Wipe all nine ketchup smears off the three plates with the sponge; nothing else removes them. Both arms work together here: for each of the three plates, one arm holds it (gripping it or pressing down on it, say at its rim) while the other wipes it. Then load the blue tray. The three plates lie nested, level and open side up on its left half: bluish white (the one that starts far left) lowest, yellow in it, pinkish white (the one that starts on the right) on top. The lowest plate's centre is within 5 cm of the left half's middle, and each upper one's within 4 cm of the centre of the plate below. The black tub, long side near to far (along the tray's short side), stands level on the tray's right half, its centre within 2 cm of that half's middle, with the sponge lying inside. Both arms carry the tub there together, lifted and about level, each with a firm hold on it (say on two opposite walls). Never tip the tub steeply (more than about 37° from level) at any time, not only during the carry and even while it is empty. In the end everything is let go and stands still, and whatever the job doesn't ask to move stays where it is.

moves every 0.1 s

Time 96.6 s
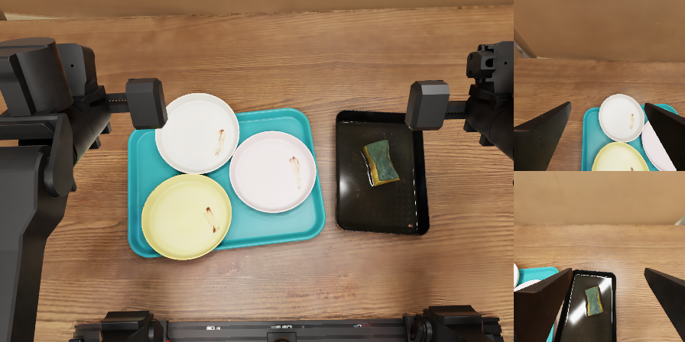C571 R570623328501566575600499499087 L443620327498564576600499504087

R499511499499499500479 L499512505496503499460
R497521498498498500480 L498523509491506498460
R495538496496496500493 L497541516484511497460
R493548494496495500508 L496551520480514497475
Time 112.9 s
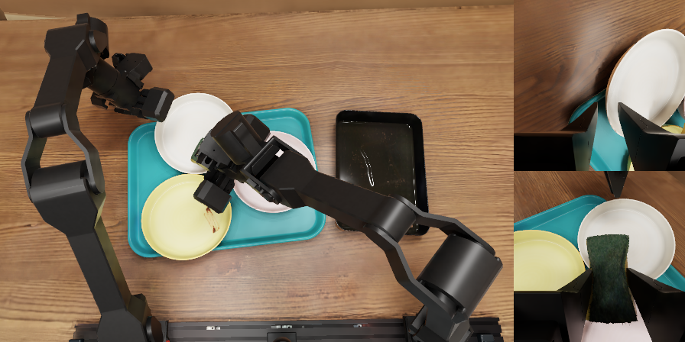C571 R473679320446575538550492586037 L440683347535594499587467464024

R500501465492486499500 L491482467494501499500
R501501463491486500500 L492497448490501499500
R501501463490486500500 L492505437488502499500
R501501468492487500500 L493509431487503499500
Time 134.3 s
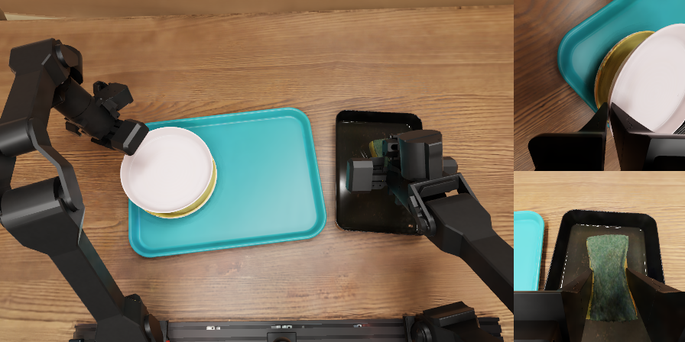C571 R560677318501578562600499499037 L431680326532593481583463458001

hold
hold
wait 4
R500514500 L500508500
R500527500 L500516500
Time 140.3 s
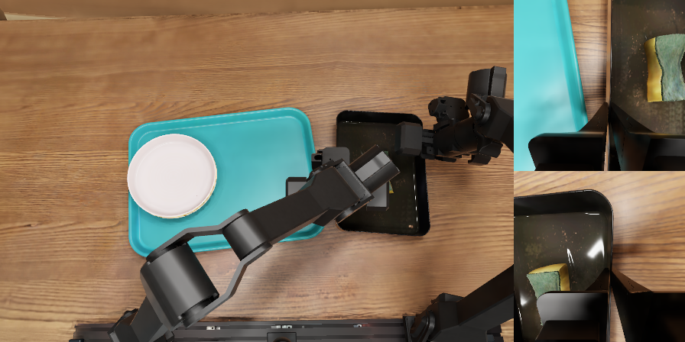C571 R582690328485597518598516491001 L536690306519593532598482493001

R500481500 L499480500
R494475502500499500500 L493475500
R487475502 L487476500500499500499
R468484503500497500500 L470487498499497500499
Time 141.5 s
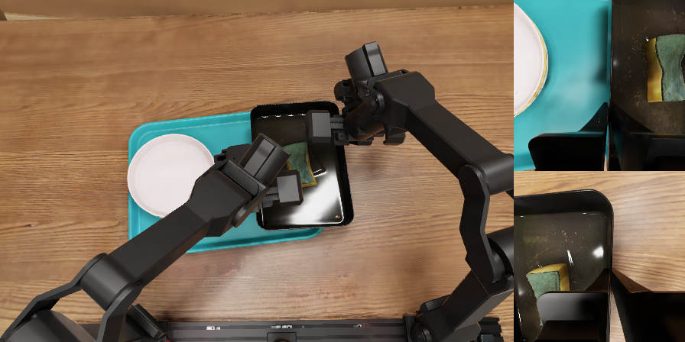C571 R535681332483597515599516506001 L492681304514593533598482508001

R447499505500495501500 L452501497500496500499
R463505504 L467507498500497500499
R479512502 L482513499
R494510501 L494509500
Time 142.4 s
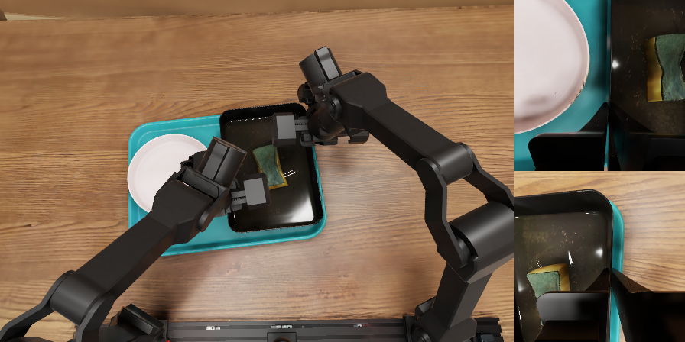C571 R522685334482597515598516509001 L481685304513593534598482511001

R500515501 L500515500
R500514501 L500514500
R500508500500499500520 L500508500500499500519
R501503499500499500520 L500503500500499500519
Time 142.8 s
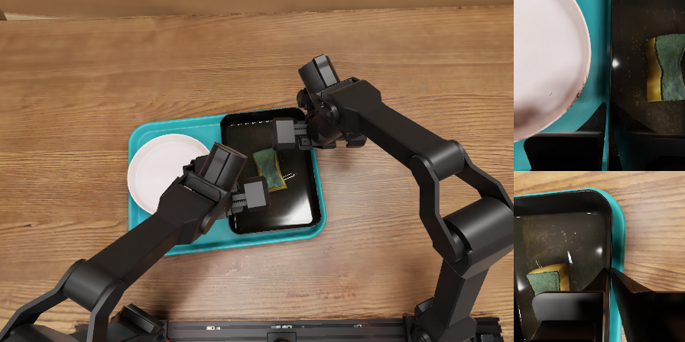C571 R522690334483597515598516509014 L480689304513593534598482512014

R501500500500500500515 L500500500500500500515
hold
hold
hold
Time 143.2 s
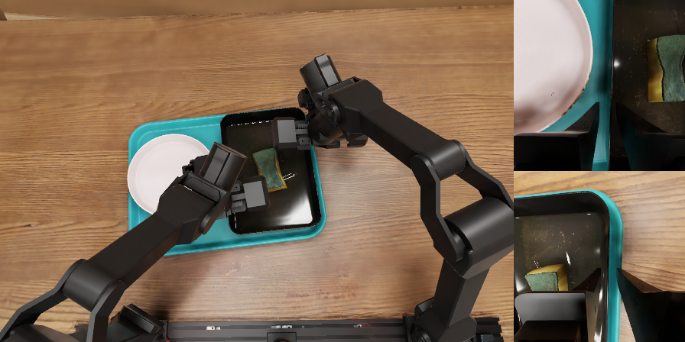C571 R523690334483597515598516509018 L480689304512593534598483512019

hold
R500484499 L500484499
R500468499 L500468498
R507452485 L493452485
R515447469 L485446470
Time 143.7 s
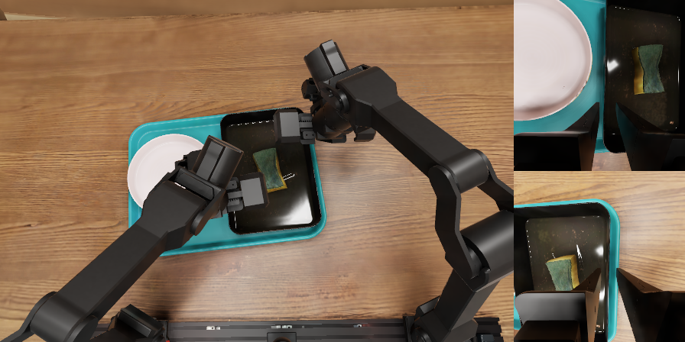C571 R524676330483597515598516509018 L478676300513593534598482512019

R516455469500500500526 L484455469500500500526
R514467475500500500526 L486467475500500500526
R507484486500500500514 L493484488500500500513
R502495495 L497494496
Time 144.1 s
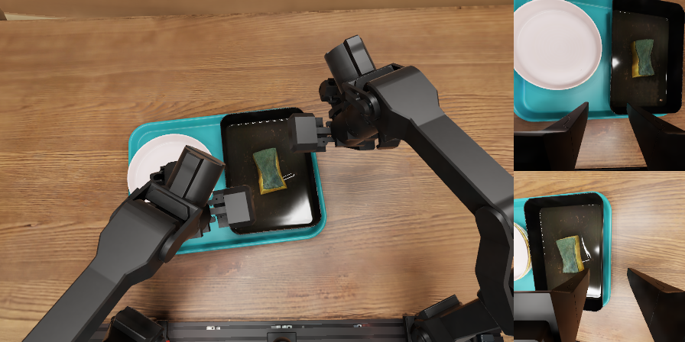C571 R529664322483597515598516509045 L474664292513593534598483512045

hold
hold
hold
hold
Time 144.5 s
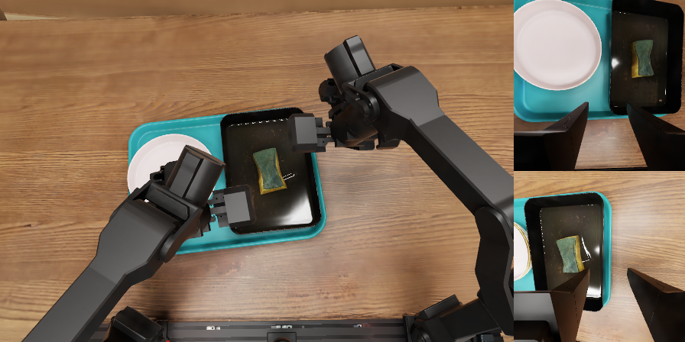C571 R528664322483597515598516509045 L474664292513593534598483512045

hold
hold
hold
hold
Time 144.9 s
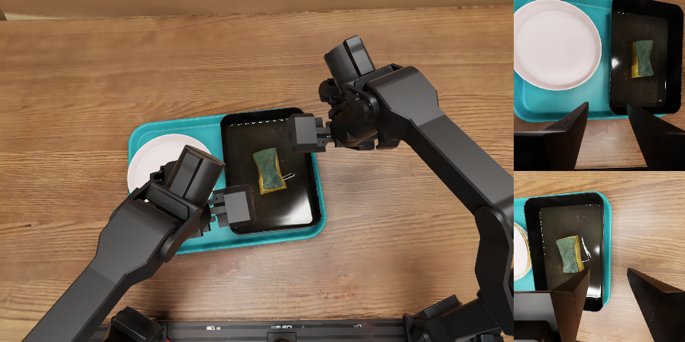C571 R528664322483597515598516509045 L474664292513593534598482512045

hold
hold
hold
hold
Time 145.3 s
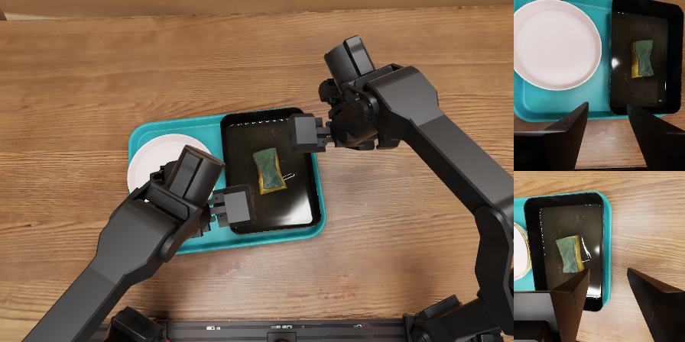C571 R528664322483597515598516509045 L474664292513593534598482512045

done
